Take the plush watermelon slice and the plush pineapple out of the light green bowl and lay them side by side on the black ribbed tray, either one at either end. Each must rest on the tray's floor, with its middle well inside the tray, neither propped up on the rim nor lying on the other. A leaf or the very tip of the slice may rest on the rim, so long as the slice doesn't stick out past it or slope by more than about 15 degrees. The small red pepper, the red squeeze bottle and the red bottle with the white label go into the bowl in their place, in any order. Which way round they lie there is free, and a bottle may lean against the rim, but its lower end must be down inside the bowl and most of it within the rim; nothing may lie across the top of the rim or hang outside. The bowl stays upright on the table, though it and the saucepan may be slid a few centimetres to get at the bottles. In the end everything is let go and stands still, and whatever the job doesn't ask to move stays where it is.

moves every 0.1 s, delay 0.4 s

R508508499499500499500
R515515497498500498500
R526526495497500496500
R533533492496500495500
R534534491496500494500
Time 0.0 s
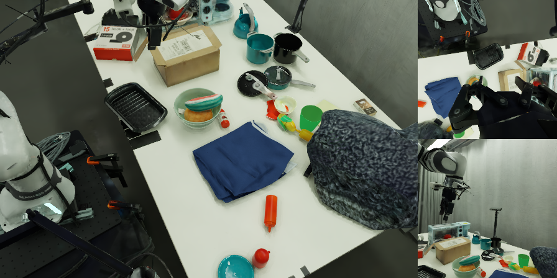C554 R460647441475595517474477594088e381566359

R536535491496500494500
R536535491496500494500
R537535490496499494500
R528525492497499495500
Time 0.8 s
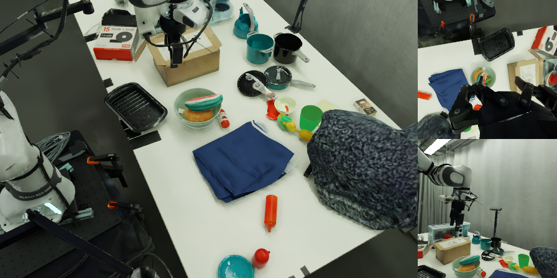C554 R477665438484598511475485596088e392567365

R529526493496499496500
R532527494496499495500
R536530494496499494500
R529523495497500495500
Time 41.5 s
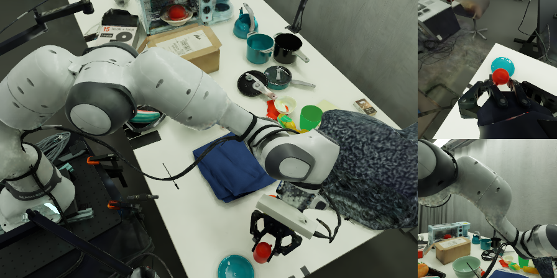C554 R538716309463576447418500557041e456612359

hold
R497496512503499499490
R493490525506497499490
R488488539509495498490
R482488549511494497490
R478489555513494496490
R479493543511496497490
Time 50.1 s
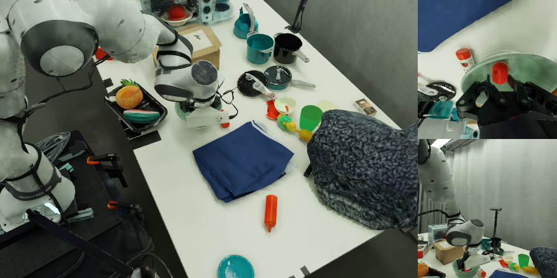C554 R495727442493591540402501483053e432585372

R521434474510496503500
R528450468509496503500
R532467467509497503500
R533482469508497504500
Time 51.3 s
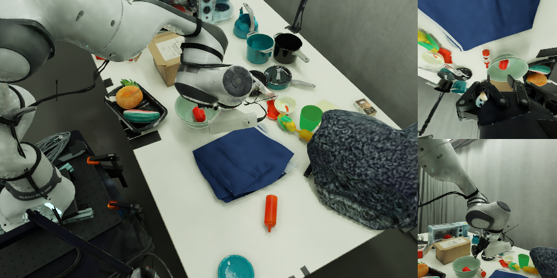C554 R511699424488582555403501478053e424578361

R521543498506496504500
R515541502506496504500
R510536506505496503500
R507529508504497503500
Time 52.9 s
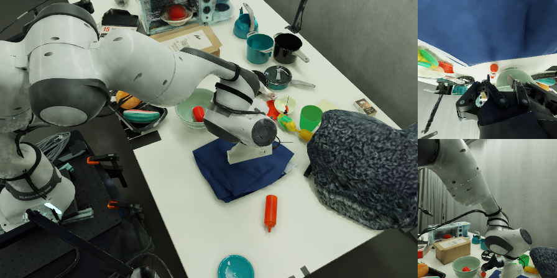C554 R520719421481573566404500472053e444594354

R506509503
R506508503
R504507503
R503504501
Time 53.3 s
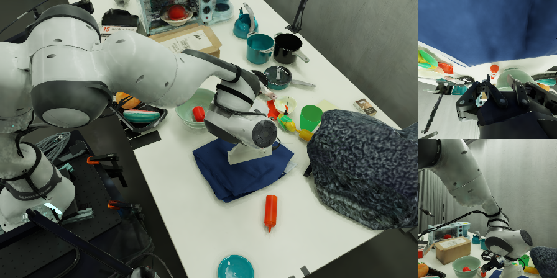C554 R520719421481572566404500472053e445595354

R501502500
hold
R499499497
R499499497
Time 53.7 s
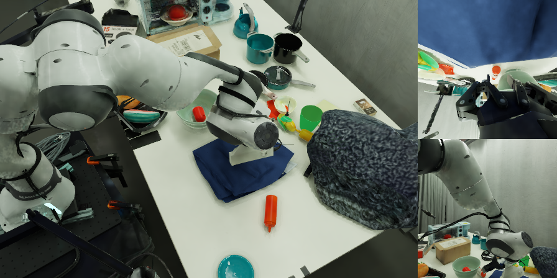C554 R522721422481572567404500472053e446597354

R498499497
R498499497
R498499498
R498499498
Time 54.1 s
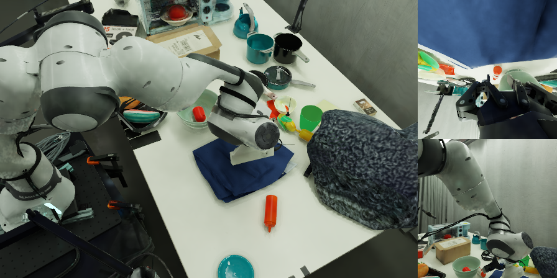C554 R522721423481572567404500472053e447598354

R498498499
R498498499
R496506506
R494514513
R492522519
R492528523
R493529522
R495527520
R498520515502502501500
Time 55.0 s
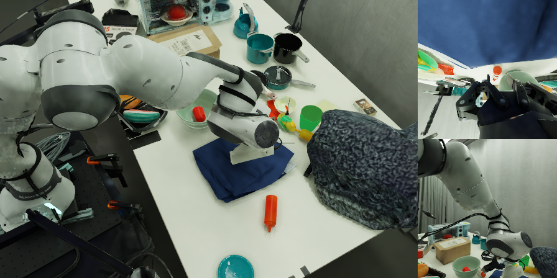C554 R521723424480573566404500471053e447599355

R500515512503503501500
R503509510503503500500
R504505509503503500500
R504503509503503500500
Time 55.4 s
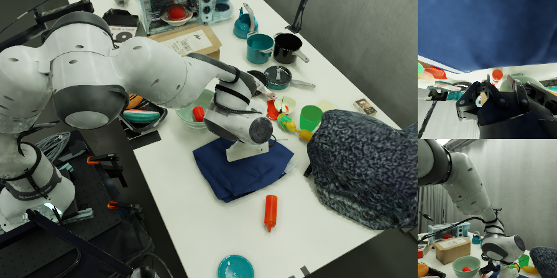C554 R518730429479574564405499470053e449601358

R504503509503502500500
R504503509503502500460
R504503509503502500460
R504503508503502500460
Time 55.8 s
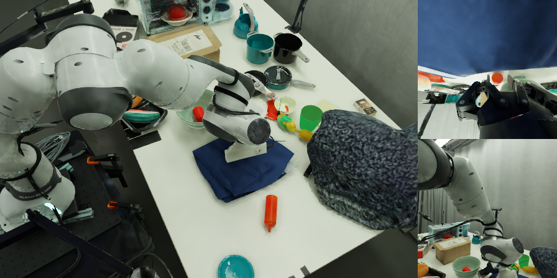C554 R518732430479574564405499470053e450602358

R503502505503502500460
R502502502502501500469
R501502500501500500470
R500502498501500500470
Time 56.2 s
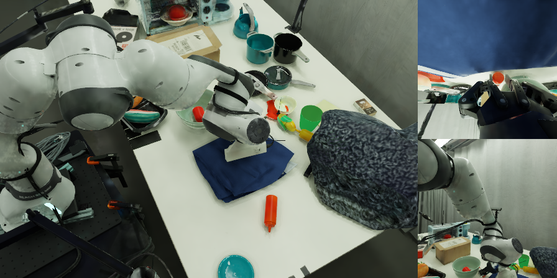C554 R518732432480573565404499471031e450603358

R500502498501500500470
R499502498
R499502498
R499502498
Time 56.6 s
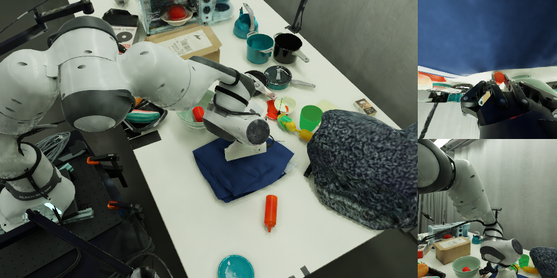C554 R519732432481572566404500472030e451604358

R499502498
R501495499
R503489499
R508477499
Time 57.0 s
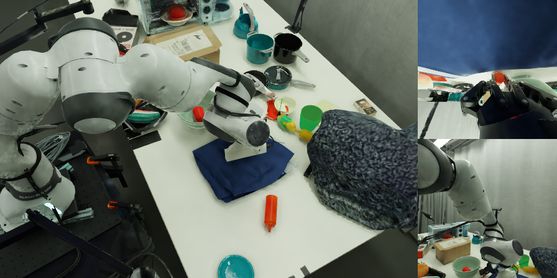C554 R519732432481572567404500473030e451604357

R511464500
R512456501
R509452501
R503461500498499503490
R498472499497499503490
R494482498497499503490
R492488497497499503490
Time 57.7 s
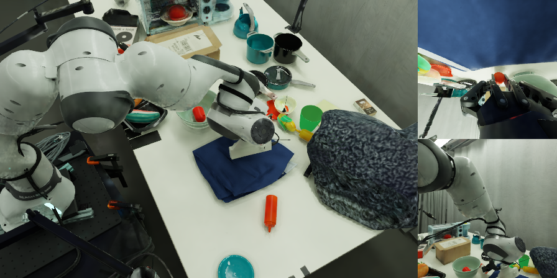C554 R524727433483571568404503473030e450603357

R492489497497499503490
R492489497497499503490
R493489497497499503490
R495491497497500502490
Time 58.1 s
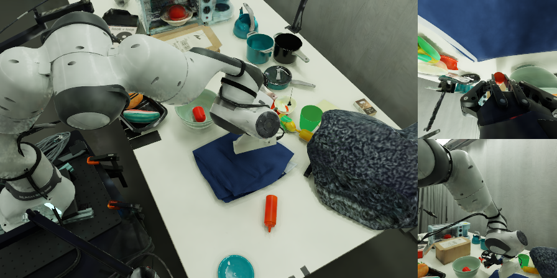C554 R526721434483570569404503473030e449601357

R496495498
R497499498
R496502499
R497503500
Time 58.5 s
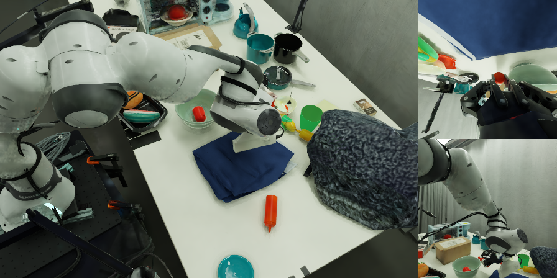C554 R525719433481571568404501472030e448600357

R499503501
R501502501
R502500501
R503500501
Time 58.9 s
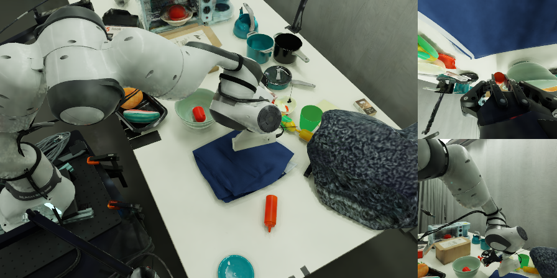C554 R524718432480572567404499472030e447598358

R503500501
R503500501
R503500501
R503500501
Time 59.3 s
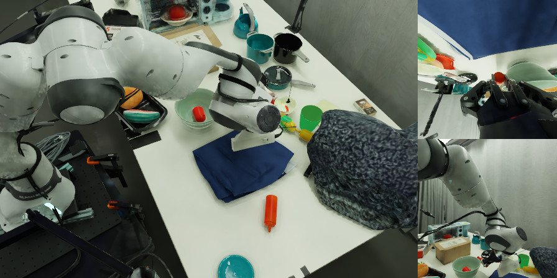C554 R523718432480572566404499472030e447598358

R503500501
R502500501
R502500501
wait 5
R500486501498500501490
R500472500495500501490
R491452499490499503490
R480437496486499504490
R465448493486499504490
R452466490486499504490
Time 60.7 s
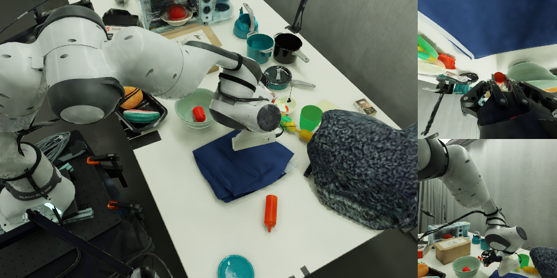C554 R525716433481573566404500473030e445596359

R440488485486499505490
R449501484489499505490
R451512484489500504490
R453518484489500504490
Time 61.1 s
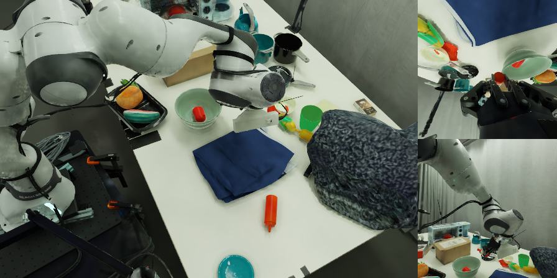C554 R521700435480579558404496473030e438589362

R452523485488500503490
R456525487489500502490
R462525488490500501490
R470522488491501501490
